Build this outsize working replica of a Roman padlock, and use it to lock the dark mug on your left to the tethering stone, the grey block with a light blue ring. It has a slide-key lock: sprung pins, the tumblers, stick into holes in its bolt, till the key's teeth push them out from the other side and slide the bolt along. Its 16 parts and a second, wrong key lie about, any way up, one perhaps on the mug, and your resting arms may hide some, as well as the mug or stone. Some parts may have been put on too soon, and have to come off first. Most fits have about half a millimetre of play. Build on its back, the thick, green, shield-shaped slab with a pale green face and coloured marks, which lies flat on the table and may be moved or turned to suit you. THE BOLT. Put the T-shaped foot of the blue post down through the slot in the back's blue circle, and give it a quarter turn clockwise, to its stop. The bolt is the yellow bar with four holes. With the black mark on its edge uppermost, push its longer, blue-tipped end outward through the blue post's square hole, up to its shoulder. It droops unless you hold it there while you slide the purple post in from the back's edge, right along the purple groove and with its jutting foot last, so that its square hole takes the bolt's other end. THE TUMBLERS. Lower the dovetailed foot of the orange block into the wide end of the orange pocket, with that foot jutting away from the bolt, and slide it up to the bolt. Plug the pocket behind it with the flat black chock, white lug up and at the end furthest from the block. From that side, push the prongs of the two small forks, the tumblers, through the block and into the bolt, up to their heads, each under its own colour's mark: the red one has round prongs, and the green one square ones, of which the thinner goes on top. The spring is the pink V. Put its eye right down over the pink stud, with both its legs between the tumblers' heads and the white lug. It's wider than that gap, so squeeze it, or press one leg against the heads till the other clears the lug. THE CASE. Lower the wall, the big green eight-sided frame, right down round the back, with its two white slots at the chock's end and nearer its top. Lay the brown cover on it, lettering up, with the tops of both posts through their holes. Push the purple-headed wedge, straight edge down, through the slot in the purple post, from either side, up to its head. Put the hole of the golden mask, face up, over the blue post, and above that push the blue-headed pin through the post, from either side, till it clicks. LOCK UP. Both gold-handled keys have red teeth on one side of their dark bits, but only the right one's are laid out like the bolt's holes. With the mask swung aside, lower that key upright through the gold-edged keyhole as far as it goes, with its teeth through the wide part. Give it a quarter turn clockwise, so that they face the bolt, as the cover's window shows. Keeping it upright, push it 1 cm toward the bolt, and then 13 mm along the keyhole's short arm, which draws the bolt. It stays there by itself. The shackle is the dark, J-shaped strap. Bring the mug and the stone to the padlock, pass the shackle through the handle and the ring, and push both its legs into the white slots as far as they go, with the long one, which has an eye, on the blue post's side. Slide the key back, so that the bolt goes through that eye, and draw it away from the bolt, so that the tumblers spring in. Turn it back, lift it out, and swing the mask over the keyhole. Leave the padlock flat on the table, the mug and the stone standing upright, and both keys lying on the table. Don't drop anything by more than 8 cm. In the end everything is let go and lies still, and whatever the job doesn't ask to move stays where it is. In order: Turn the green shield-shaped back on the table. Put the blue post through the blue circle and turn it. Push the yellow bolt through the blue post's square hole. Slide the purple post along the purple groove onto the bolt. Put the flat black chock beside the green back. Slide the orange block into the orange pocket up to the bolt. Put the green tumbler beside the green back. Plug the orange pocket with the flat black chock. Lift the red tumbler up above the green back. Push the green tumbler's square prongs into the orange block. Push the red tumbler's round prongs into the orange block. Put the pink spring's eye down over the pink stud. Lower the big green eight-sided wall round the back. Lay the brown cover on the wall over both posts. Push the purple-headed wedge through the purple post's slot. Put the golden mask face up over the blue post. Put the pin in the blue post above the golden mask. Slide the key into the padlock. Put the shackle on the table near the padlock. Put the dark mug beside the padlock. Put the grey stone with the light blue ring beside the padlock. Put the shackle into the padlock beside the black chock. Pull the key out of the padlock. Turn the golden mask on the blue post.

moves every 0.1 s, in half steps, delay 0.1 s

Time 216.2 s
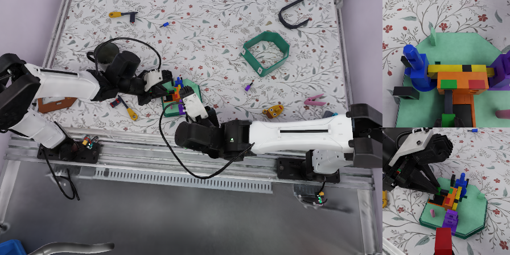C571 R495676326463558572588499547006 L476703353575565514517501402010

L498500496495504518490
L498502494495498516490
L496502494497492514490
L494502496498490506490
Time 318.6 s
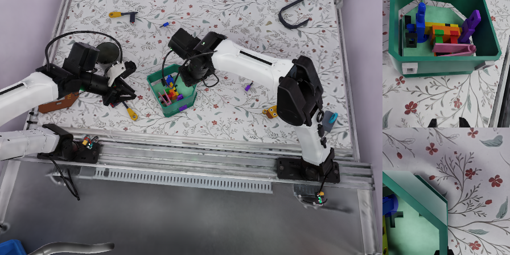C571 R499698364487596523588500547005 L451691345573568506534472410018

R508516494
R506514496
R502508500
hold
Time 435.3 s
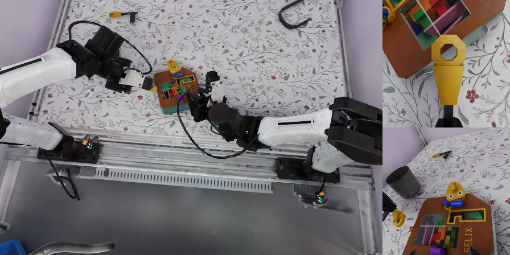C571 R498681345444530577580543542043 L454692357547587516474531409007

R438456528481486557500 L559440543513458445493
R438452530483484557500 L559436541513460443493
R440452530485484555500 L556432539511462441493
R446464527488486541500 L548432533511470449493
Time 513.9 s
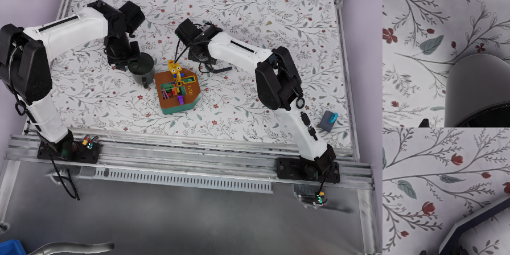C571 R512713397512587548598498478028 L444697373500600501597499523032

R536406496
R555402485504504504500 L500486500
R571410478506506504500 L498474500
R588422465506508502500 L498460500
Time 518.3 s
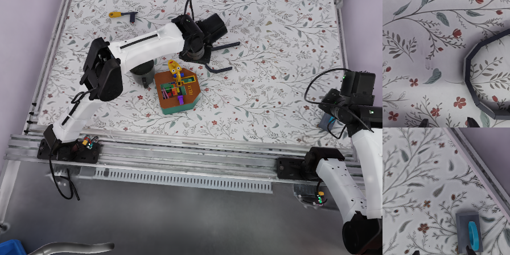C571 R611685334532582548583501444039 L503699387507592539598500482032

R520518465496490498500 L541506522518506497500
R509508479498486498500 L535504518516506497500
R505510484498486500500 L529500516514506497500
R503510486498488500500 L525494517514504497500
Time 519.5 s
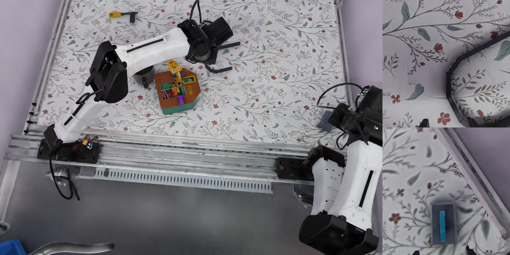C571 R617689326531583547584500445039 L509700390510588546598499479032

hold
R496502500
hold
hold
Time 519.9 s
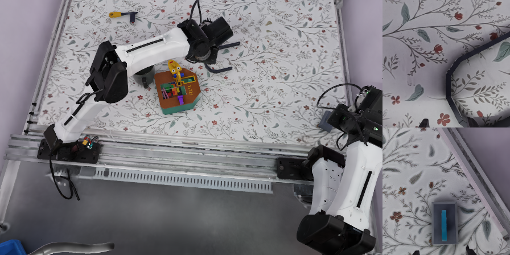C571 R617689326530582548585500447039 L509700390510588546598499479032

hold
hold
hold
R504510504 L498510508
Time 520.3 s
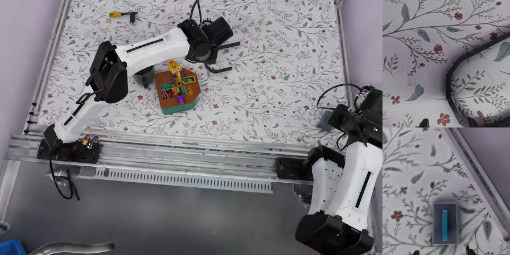C571 R617689326530582549585500448039 L509700390510588546598499479032

R508522508 L501520516500500502500
R511532513 L503532522
R513532523504502496500 L507544524
R516526529506500496500 L504546526
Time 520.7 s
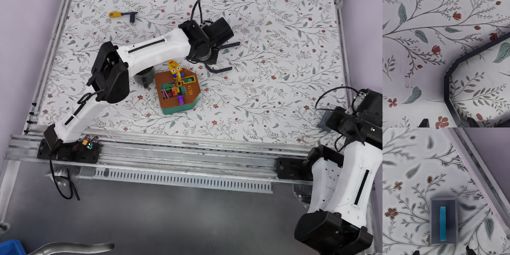C571 R617695325528584546585500447039 L510703390510588546598500479032

R518520531508500494500 L504538528
R516508527510502493500 L504520526
R516504527510502493500 L506512526
R515502523508502494500 L505512522
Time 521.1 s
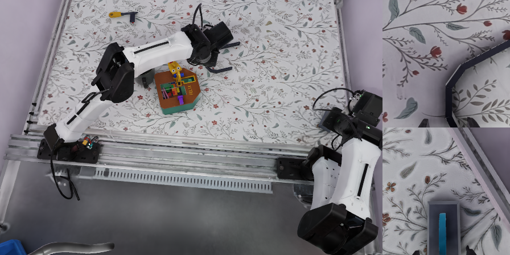C571 R618699327529584547585500447039 L510708393509589546598501479032

R513502521508502494500 L505514520
R513506519506502496500 L505518518
R513506519506502496500 L503520518
R511504519506502496500 L503518520
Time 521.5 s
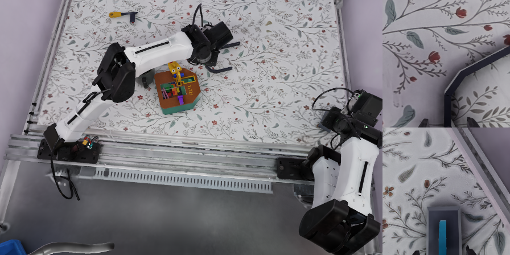C571 R619701329529583547585500447039 L510710394509588546598501479032

R511504517506500496500 L503518520
R509498515506500494500 L503512518
R511494513506502494500 L503508514
R509492514506500496500 L503506510
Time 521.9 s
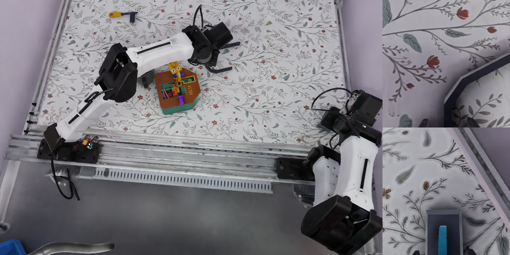C571 R619702329529583547585500447039 L510712395509588546598501479032

R509492512506502496500 L503504510
R507494510 L503504510
R507494510 L501504510
R506494508 L500504508
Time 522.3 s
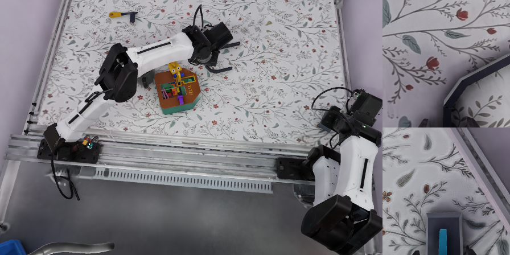C571 R620702330530582548585500447039 L510712395509588546598501479032

R504496506 L500504506
R502498502
L504500498
L504500496
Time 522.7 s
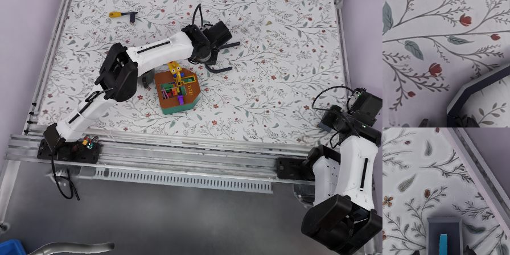C571 R620702331530581549585500447039 L510712397509588547598501479032

L502500496
hold
hold
hold
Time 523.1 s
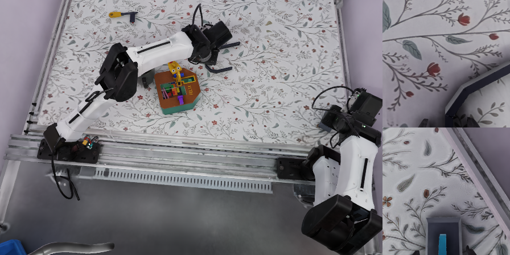C571 R620702331531581549585500447039 L510712397510588546598500479032

R500500500498500500461 L500500498500500500468
R500500500498500500461 L500500498500500500468
R500500500498500500476 L500500498500500500481
R500498500500500500495 L498500496500500500492
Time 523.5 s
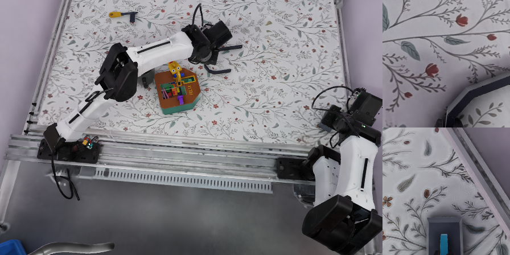C571 R620702331531581549585500447006 L511712397511588546598500478009

R500498498500500500494 L498500496500500500492
R500500498500500500494 L498500496500500500492
L498500496
L498500496
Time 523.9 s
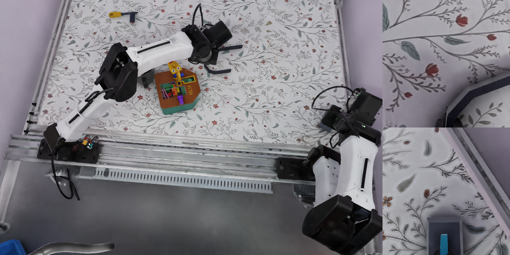C571 R620702331531581549585500447006 L511712397511588546598499478009

L498502498
L496502498
L496500498
hold
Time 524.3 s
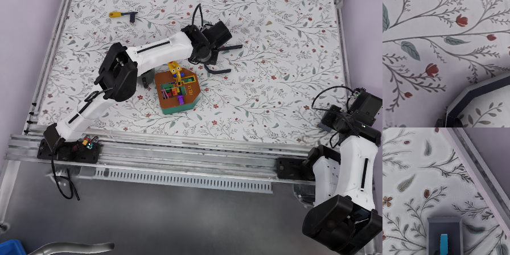C571 R620702331531581549585500447006 L511712397511588547598499478009

hold
L498502498
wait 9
R500486504 L494484498
R500470508 L490468497
R495442516498498502494 L484442497
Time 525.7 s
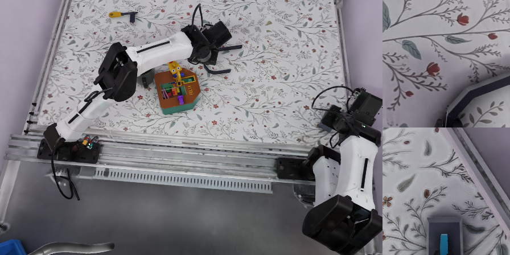C571 R620702331531582549585500447006 L510712396510588546598500478008

R494414526500496500494 L480414497
R470406542506486498494 L462394504
R453408553514480493494 L453378513506498494492
R443424549516478493494 L449374523509498489492
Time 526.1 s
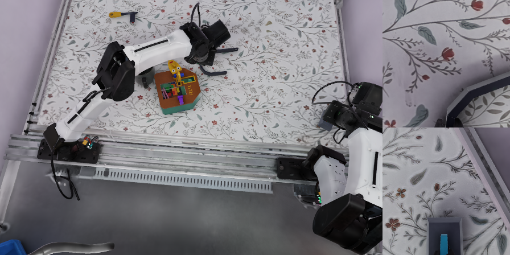C571 R614695333524586546589499455006 L504708393505591542598505478008

R434438544514478495494 L440380532511498487492
R436442544516482495494 L434400532509498487492
R437444548518482495494 L436418530509500489492
R433442550520482497494 L440422534511500487492
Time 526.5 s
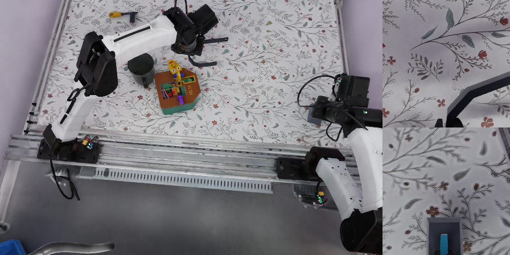C571 R601692336515587548596498473006 L492696396503591542598505481008

R431440550520484499494 L442420534513502485492
R431438550522484499494 L446420531513502483492
R425438549522484501494 L444418527515502483492
R421440545524486503494 L441420524515502483492
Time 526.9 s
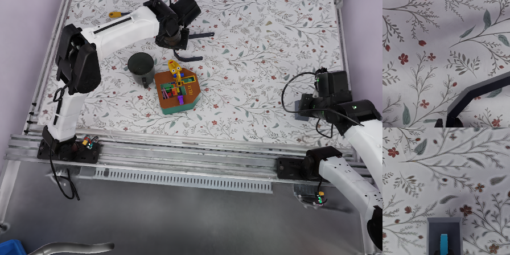C571 R589690338508587549599497488006 L479691397502591541598506483008

R420440543524486503494 L441428520515502485492
R416438537524488505494 L439432514515502485492
R412436535526488506494 L436436510517502485492
R412436533527490508494 L438440506515504485492
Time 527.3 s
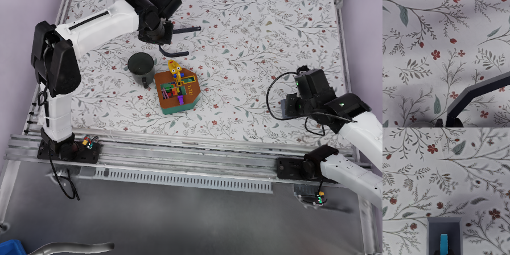C571 R577688338502586550600496502006 L467686396502591540599505484008

R409438525527490508494 L438442502517504485492
R409438521527492510494 L440442502517504485492
R409436519527494512494 L442450497517502487492
R405436518527494514494 L440452496515502487492
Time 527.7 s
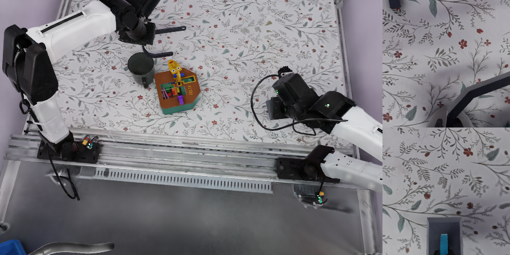C571 R564686336496586552599496514006 L454682392502591541599504485008

R403436518525494515494 L440454494515502487492
R403438516525494515494 L440458494515504487492
R399436514525494517494 L441458485515504489492
R397436514525492517494 L443460479517504489492
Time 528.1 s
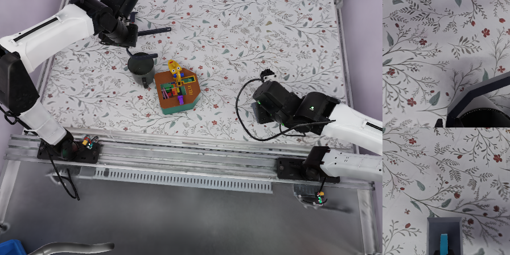C571 R552684333492585553597495523006 L441679388503591541599503486008

R397436514525492519494 L448466475515504489492
R391436515525492519494 L452470467515502489492
R389436513525492521494 L456472461515502491492
R388436511523492521494 L459478456514502491492
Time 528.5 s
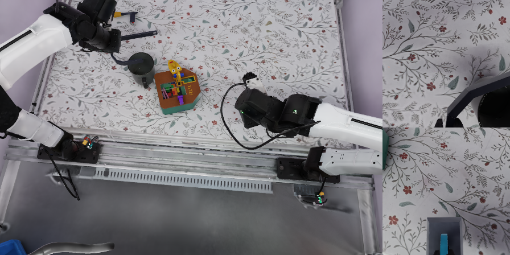C571 R539682331487583554595494532006 L431676380503590543599503487008

R386436509523494523494 L463482450512502491492
R384436509523494523494 L465486444510502493492
R386438509523494523494 L468492440508502496492
R384438509523494523494 L468496436508502496492
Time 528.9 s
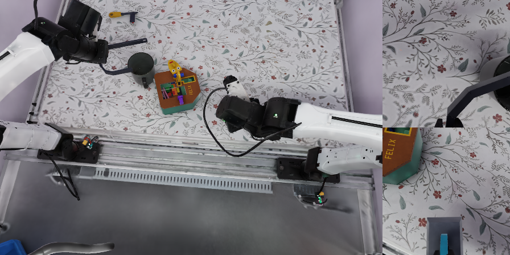C571 R525681328482582555592494540006 L424675370504589545599501487008

R382438507524496525494 L468496434508500496492
R384436507524496525494 L468498436506500496492
R380438505524496527494 L470502438506500496492
R382438505524496527494 L474506441504498496492
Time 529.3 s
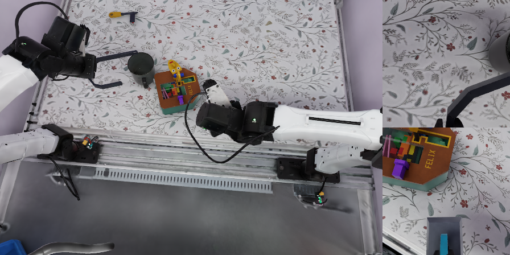C571 R512680325477580556589494546006 L418674358505589546599501487008

R384436507524498527494 L477512443
R380438507522498527494 L481520451
R378438507522498527494 L483530457
R382438509522498525494 L486536465
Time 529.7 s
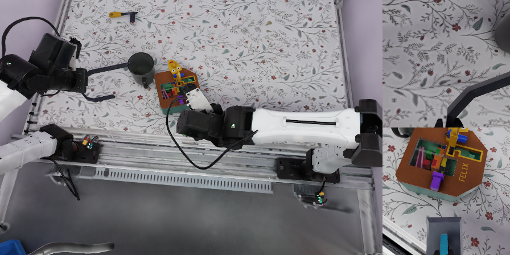C571 R498679324472577557587495549006 L414677348506589545599500487008

R380442511520498525494 L491540479
R381444513519498523494 L498542494506496498492
R387446517519500523494 L502542504506496498492
R387452523517500521494 L509542514508496498492
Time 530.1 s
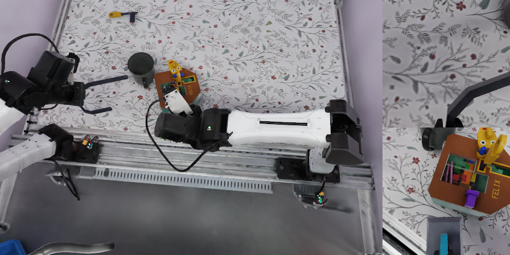C571 R484679323469575558586496551006 L411684341505590543599500487008

R388456529515502519494 L516540525512496495492
R406454530515502517494 L518528531516496493492
R414464531511504513494 L520528535518496493492
R422474533509504510494 L520528537518496493492
